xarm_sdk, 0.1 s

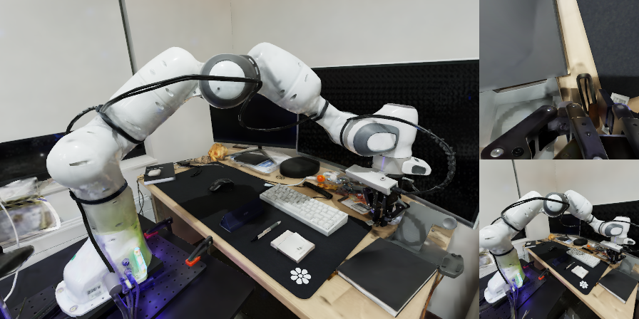R 543 519 57, 0 -1 -100, -84 55 -1, 24. Camera 565 -211 502, -56 75 -35, 81 59 -5
arm.set_servo_cartesian([543.4, 518.9, 56.8, -179.6, -0.4, -123.2])
arm.set_gripper_position(231)

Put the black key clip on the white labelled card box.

arm.set_servo_cartesian([524.3, 501.6, 67.6, -179.6, -0.3, -122.6])
arm.set_gripper_position(3)
